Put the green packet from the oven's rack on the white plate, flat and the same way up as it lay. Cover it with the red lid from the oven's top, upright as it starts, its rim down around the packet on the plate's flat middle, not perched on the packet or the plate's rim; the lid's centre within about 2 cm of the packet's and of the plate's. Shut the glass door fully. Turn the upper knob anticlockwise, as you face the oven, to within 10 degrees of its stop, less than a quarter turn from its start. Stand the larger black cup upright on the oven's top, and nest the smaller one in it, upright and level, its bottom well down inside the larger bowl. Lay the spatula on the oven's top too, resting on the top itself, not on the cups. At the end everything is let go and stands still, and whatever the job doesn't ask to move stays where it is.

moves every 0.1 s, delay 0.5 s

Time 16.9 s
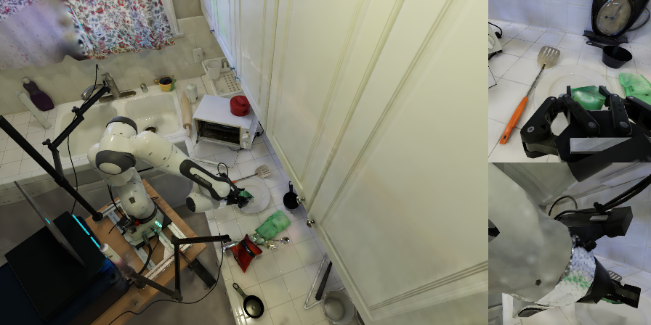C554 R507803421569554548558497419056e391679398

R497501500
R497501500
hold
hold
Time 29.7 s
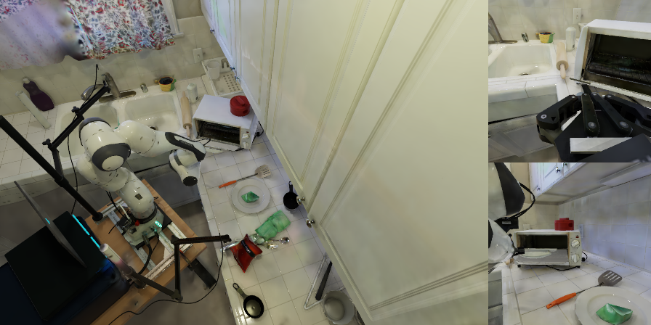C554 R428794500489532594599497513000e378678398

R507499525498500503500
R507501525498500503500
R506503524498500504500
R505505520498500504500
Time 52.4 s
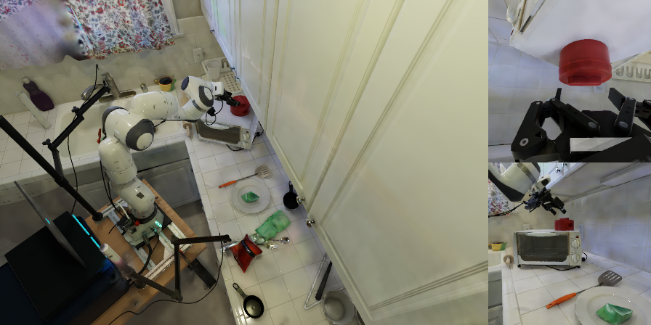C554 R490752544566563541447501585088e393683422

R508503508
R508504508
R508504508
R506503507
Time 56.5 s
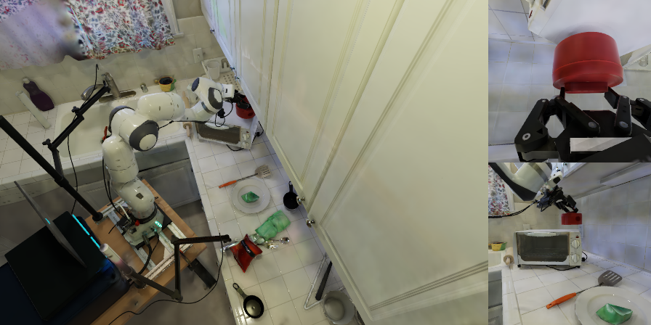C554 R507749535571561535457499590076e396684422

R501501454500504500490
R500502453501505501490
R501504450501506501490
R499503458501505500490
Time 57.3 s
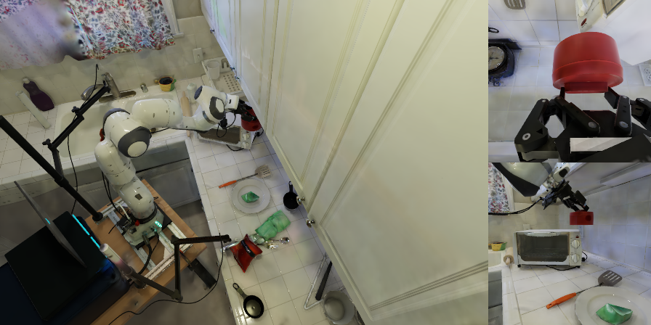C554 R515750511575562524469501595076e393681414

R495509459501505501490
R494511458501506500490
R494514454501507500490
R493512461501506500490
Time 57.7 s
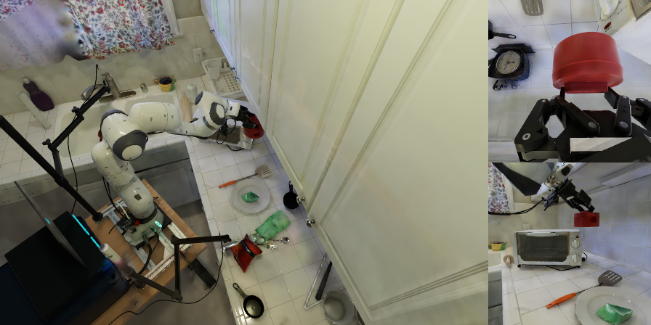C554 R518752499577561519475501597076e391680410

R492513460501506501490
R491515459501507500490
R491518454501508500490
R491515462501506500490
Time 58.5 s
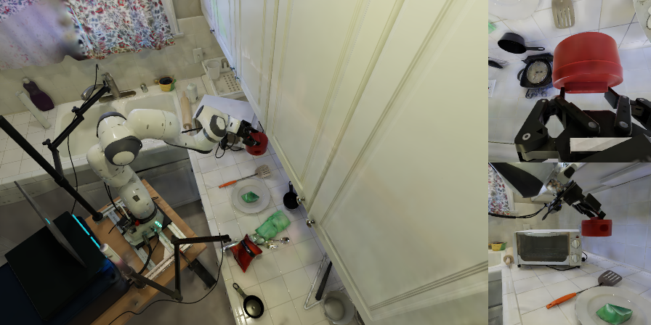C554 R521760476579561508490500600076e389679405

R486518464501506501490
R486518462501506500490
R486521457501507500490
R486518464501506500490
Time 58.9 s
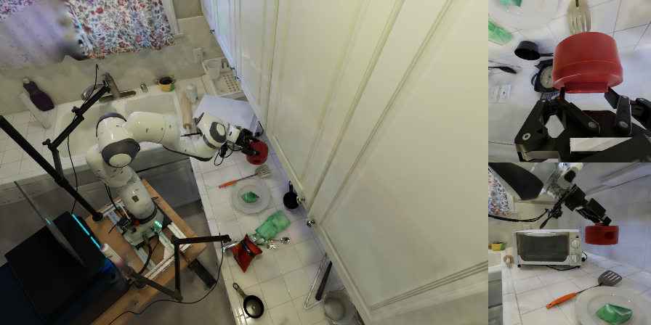C554 R522766465579561501498500600076e388679404

R485519464501506501490
R484519463501507501490
R484521460501507501490
R484518467501506501490
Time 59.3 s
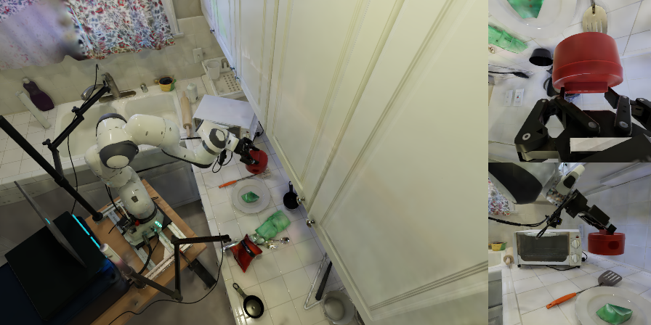C554 R521772455579561495506500600076e387679403

R484516470501505501490
R485514474501504501490
R486513476501504501490
R486512478500503501490
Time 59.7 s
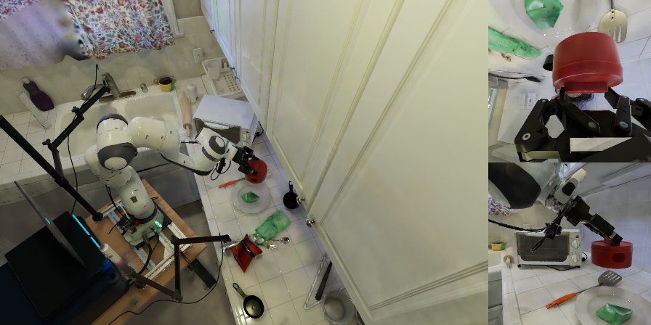C554 R520778444579561489513500599076e387679402

R487510482
R488507488500501501490
R488507490
R488506490501501501490
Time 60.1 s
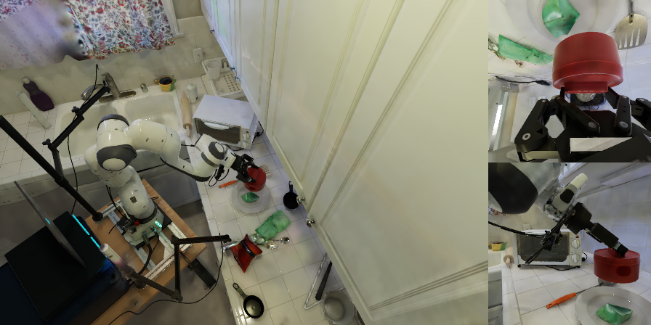C554 R519783435578561485520500598076e388679401

R488507489
R489507489501502501490
R489507489
R489507491
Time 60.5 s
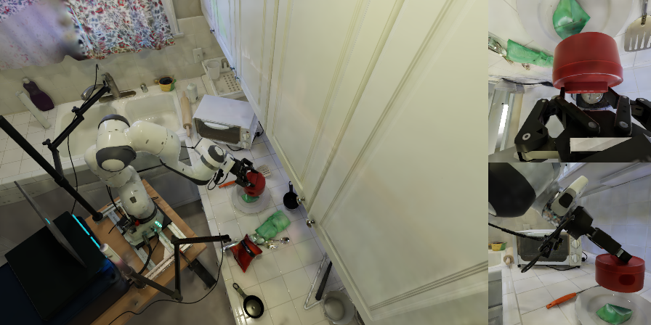C554 R518786430577561482522500597076e388679400

R489506494
R490505496
R490504497
R490503497
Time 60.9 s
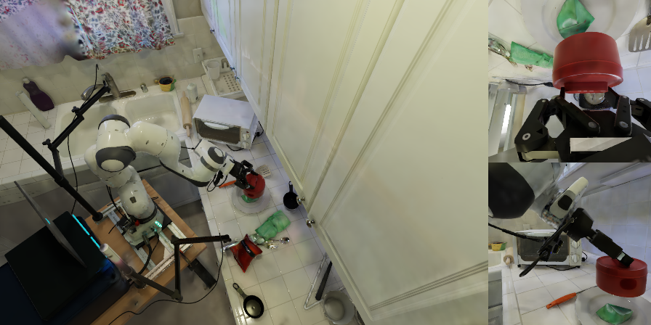C554 R517787428577561481524500597076e388679400

R490503497
R491502498
R493500500
R495498501
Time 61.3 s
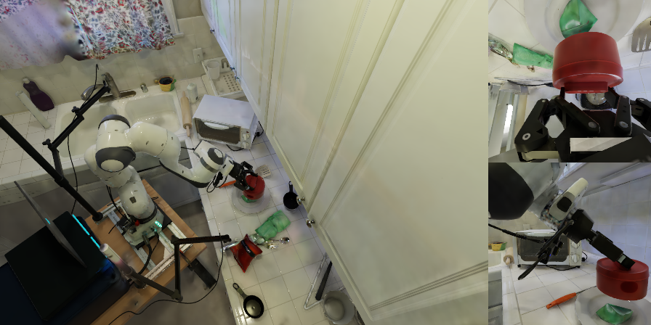C554 R517788427577560480525499597076e388679400

R497498502
R499499502
R500500502
R501501502
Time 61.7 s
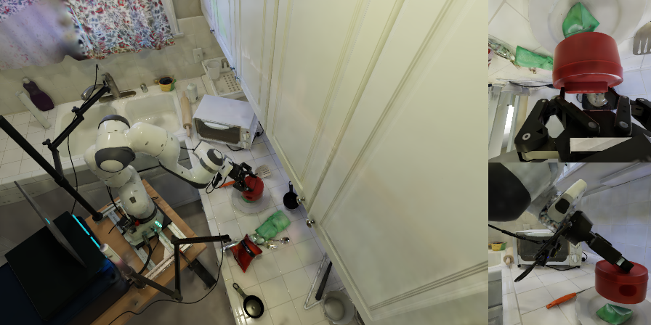C554 R516789426577561480525500597076e387679400

R501501501
R501501501
hold
hold
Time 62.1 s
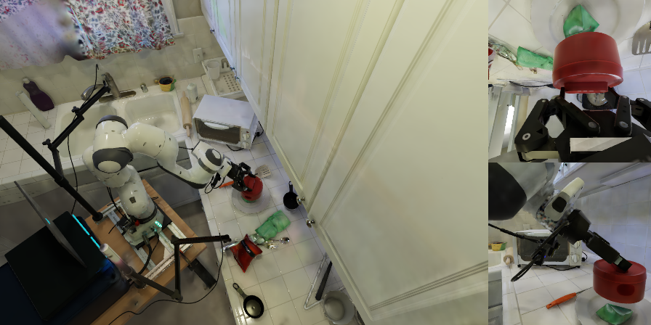C554 R514788426577561481525499597076e386679399

hold
hold
hold
R502511500
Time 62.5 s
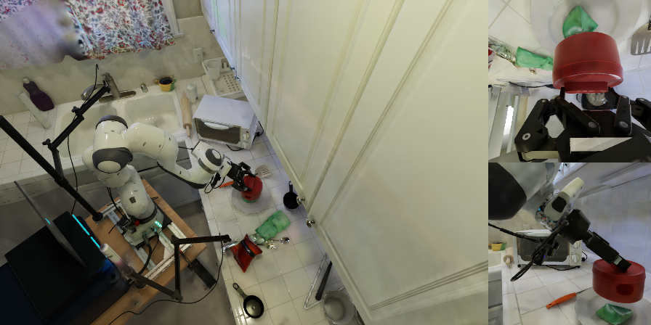C554 R514788426577561481525499597076e386679399

R503521500
R503530501
R503534501
R505530502
R506525502
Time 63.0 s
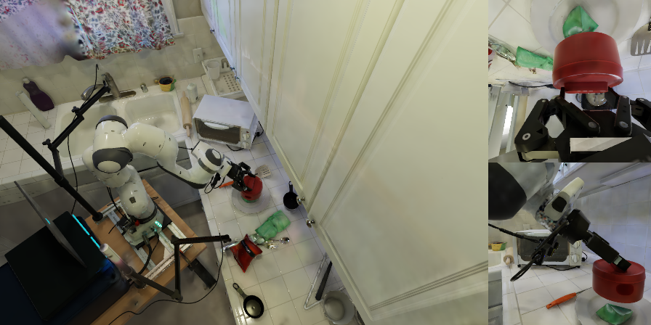C554 R514788426577561481524499597076e386679399

R508519503
R508516504501502498490
R508513504501502498490
R508509504501502497490
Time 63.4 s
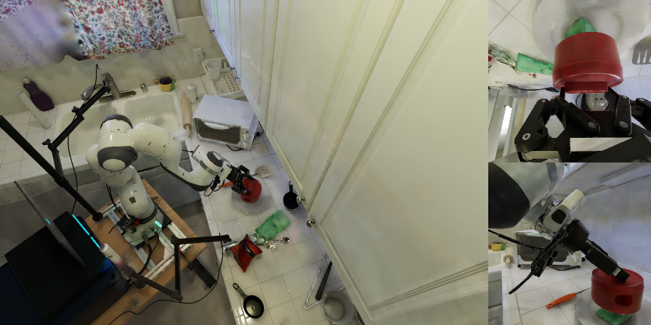C554 R513795425576562481523501597076e390679401

R508508504501502497490
R508508503501502497490
R508509503501502497490
R508508503501502497490
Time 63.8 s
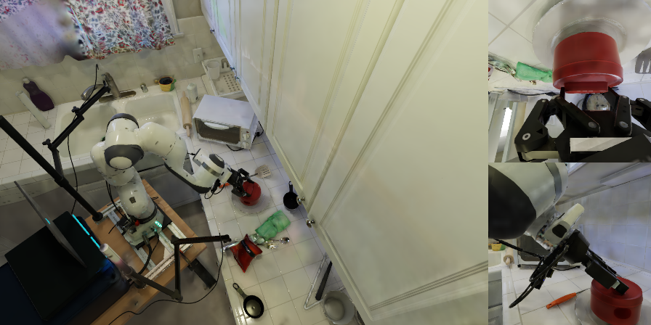C554 R513801425575563481523501597076e394680404

R508506503501502497490
R508503503501502497490
R507501503500502497490
R506501503500502497490
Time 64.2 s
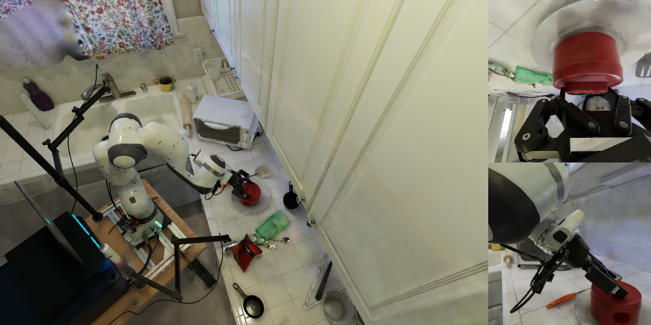C554 R513804425575564482523501597076e396681405

R506500503500502497514
R506500503500502497512
R505500503501501497512
R504501503501501498506
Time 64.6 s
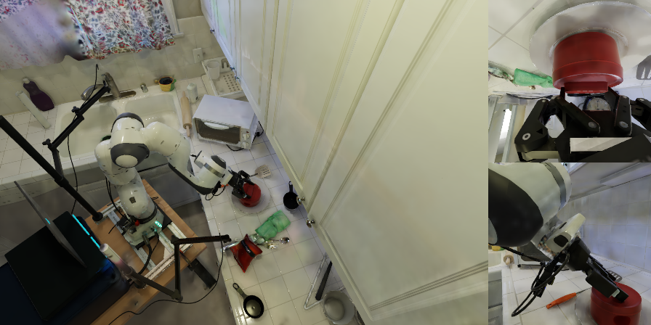C554 R513806425575564482523501597076e398681406

R502501501
hold
hold
hold
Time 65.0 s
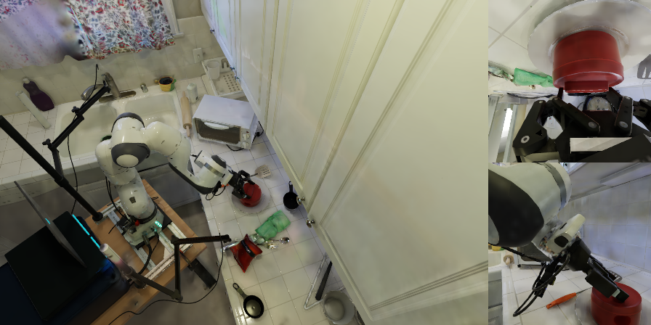C554 R514806426576563481524500597085e398681406

hold
hold
hold
hold
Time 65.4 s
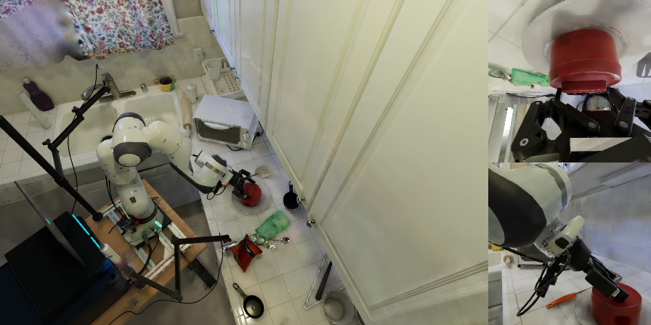C554 R515806427576562481525499597088e399682407

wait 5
R489490503
R480480505
R484473509497503503500
R490469509493507506500
R509478508491508507460
R524491506491507508460
R537503504492506509460
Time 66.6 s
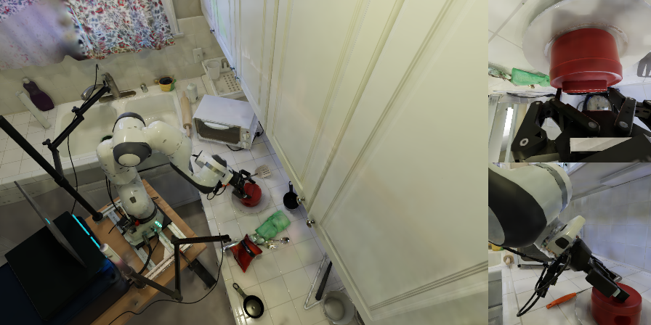C554 R515805427577561481525499597088e398682407

R537510502493505508463
R542515503494504508472
R546518503495504509481
R551518502496504510490
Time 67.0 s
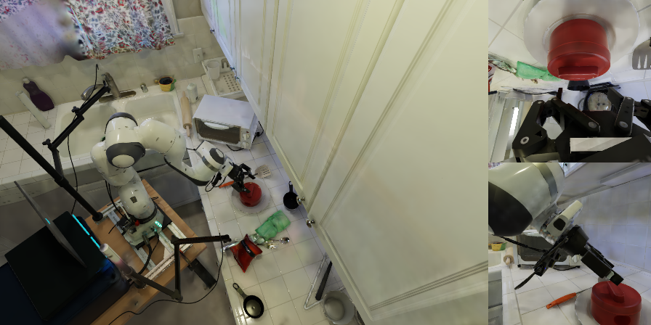C554 R515798430573564474531503595080e394680405

R544515501497503508500
R546515498498502509500
R547515497500501510500
R552514497501501512500
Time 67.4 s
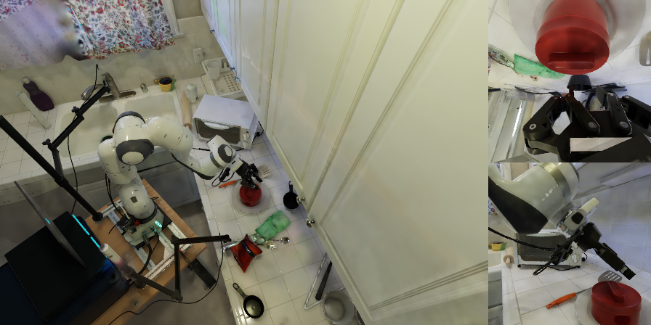C554 R524798431567567468535510593043e401683410

R545512499502500510500
R546512498504498511500
R547513496506497513500
R551512493508496515500
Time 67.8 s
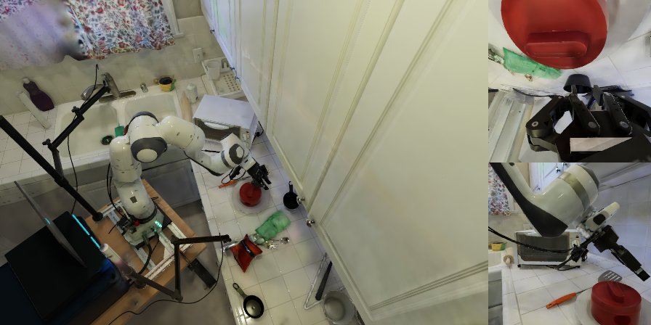C554 R535801431560571464538515591037e410688415

R541509494506497511500
R540508488509495514500
R537509484512494517500
R534506478516492520500
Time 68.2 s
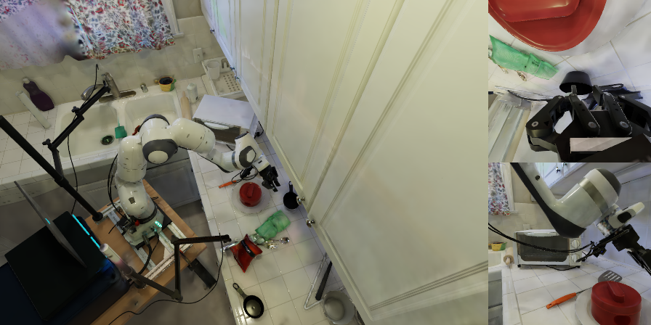C554 R547803429552577464538517591037e419693417

R531503473518490521500
R523501470520489520500
R517500472522488519500
R510498475523487517500
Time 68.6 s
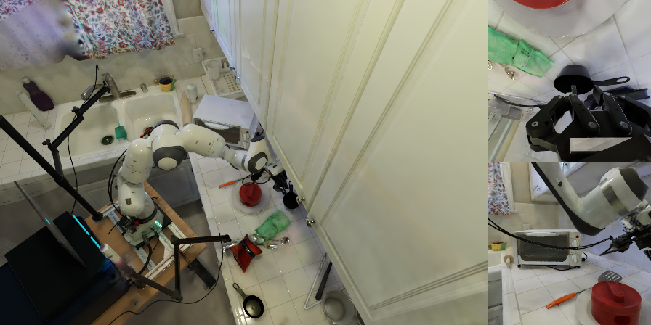C554 R558805426543585471533514593037e428699414

R506497479522488514500
R504497485520489511500
R503497490517491509500
R502496495515492507500
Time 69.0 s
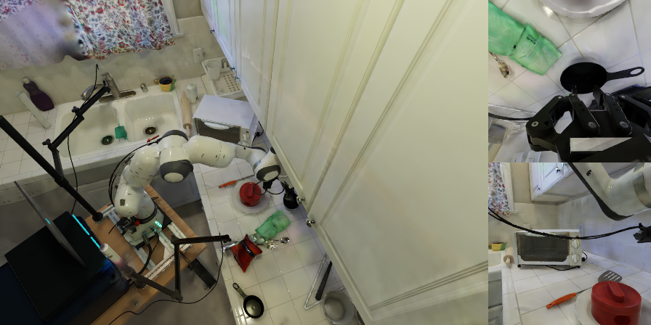C554 R564805416527596488524506597037e435705405

R502496498514493505500
R502495499512494504500
R502495499511495504500
R501495498511495504500
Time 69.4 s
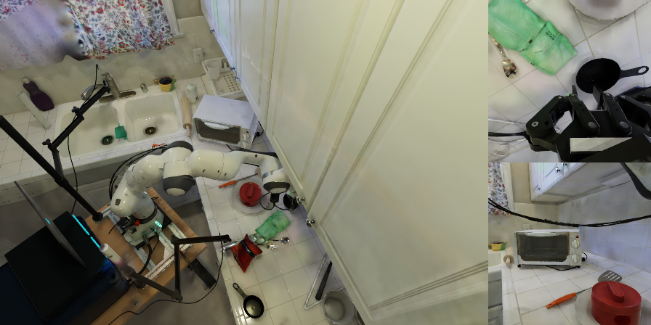C554 R565804406513599506515492598037e439710395

R501494498511496503500
R501494498511496503500
R502495499509497502500
R503495502508497501500
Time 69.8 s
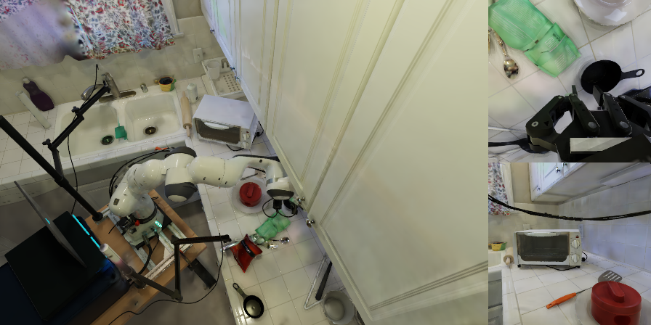C554 R564804404507599515511485598037e442713391

R503495504507497500500
R502495506506498500500
R502495505506498500500
R502495505506498500500
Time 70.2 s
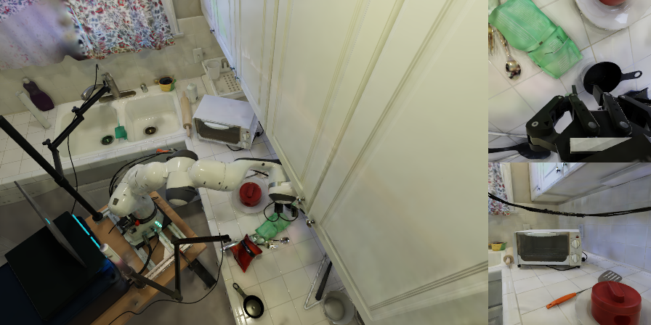C554 R563804401503598520510480598037e443715389

R502496503505499500500
R501497501503499500500
hold
hold
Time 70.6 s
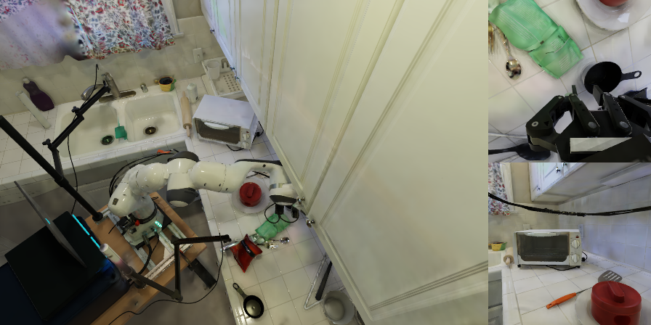C554 R564804401502598521509479597037e443717388

hold
hold
hold
hold
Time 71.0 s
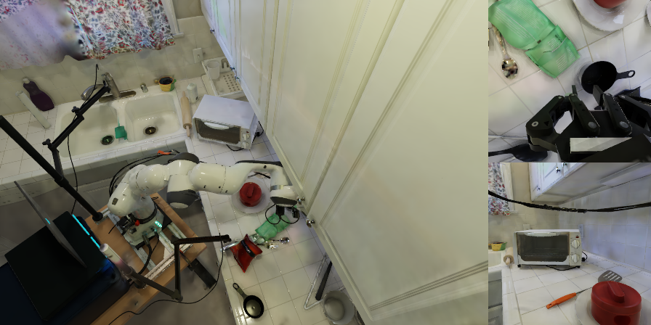C554 R564803402502597526508474596037e444717387

hold
R498512503
R497523507
R498533509
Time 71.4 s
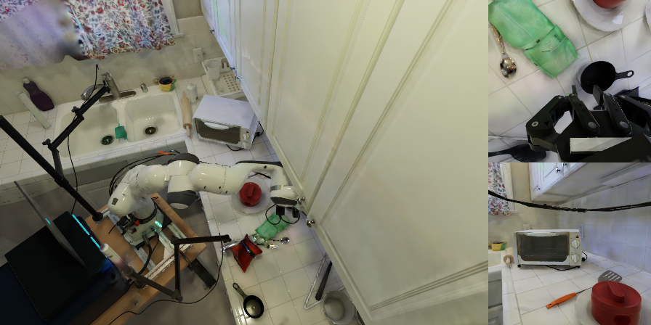C554 R564803402502596526507474596037e444718387

R499539511
R501531507
R501526505
R502521503
R501514500498501498500
R501510499498501498500
R501506498498501498500
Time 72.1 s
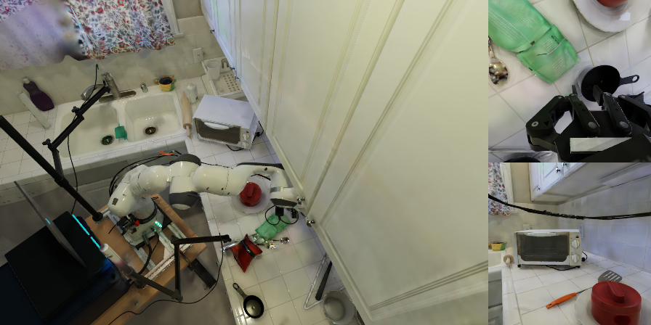C554 R563810405500596527507473596037e445720387

R501504497498501498500
R501503497498501498463
R501503497498501498463
R500503498498501498467
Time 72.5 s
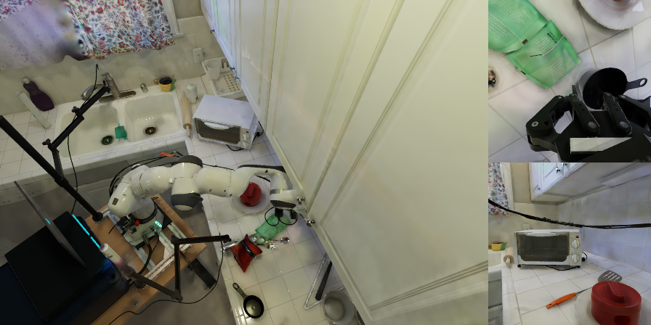C554 R563816407500596528507472596037e446722387

R499501499498500499476
R497499500499500500485
R497497499499500500495
R497497499
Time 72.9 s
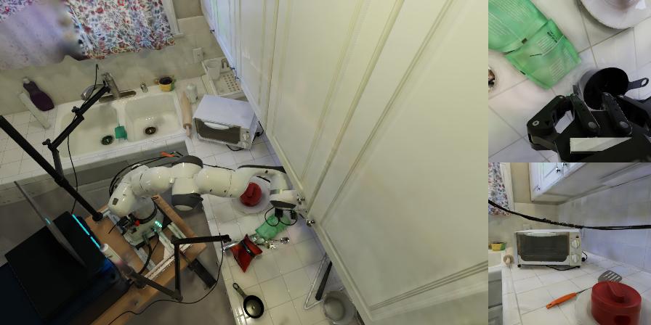C554 R564817407500596528507473596029e447722387

R498497499
R499497500
hold
hold
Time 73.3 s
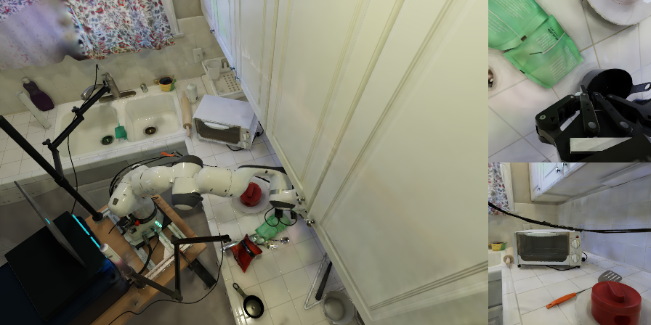C554 R564818407502596526507474596004e447722388

hold
hold
R500491500
R500482500
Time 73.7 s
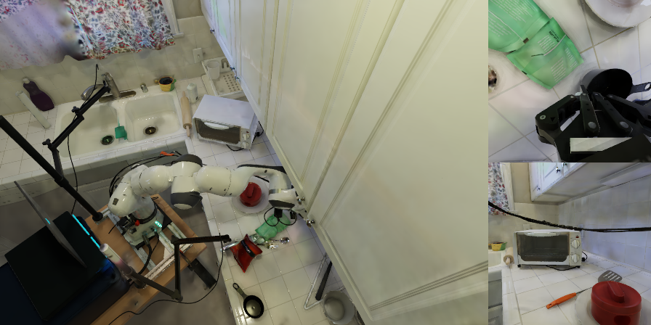C554 R564817406502597526507474596004e446721388

R500477500
R499475501
R497482501
R496489501
R496495501
R497499501
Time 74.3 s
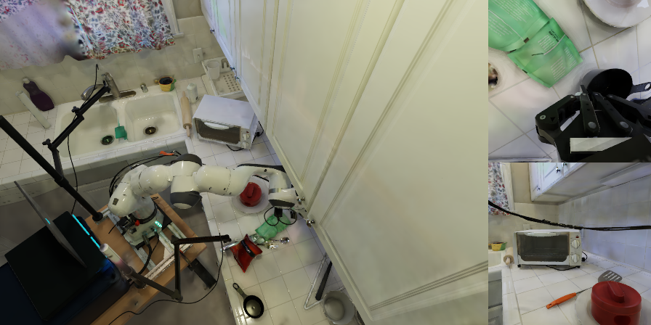C554 R564815406503597525507474596004e446720388

R497499501
R497499501
R498499500
hold
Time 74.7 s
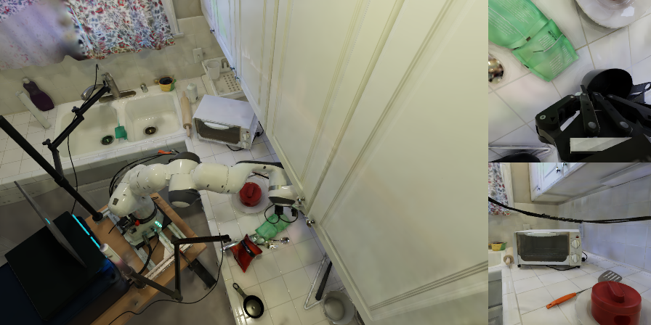C554 R564810406504597525506475597004e444718388

R502498499
R503498500
R503499500
R502501500
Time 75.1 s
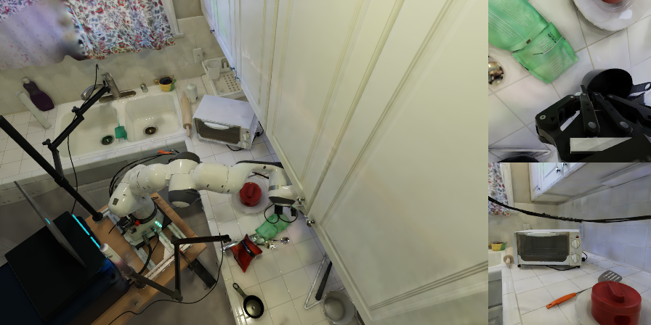C554 R563810407502597525507475596004e444718388

R502502500
R502503501
R502503501
R502503501
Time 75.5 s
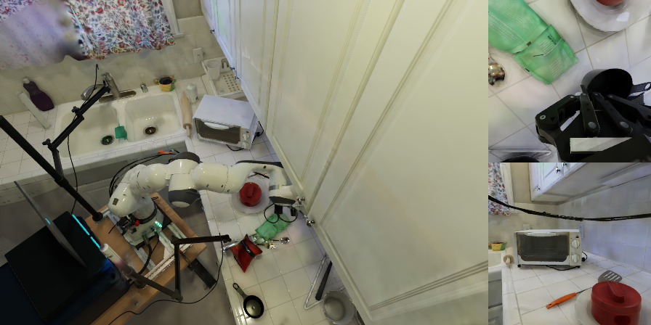C554 R563809406502597526507474596004e444718388

R501502501
R501500501
hold
hold
hold
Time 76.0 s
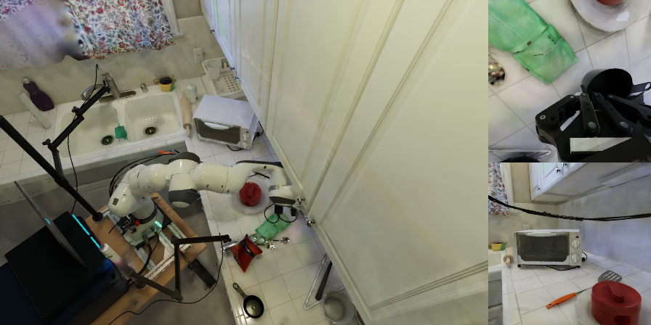C554 R563809406502597526508474596004e444718388

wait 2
R496499510500504500496
R493498519500509500496
R487497531499515500496
R480495539498519499496
R478494532498517499496
R471492530497518500496
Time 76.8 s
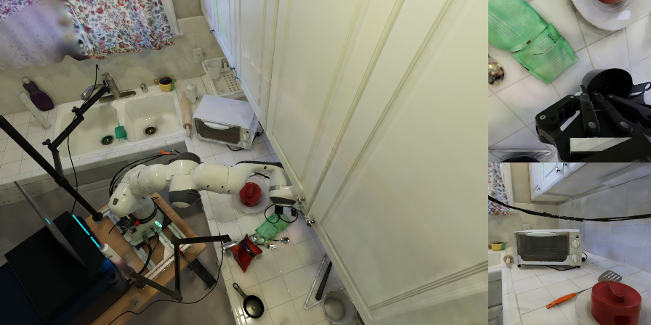C554 R564809407502597526508474596004e445718389

R467492527497519500496
R467493523497519500496
R463493525497519499496
R460492525497519499496
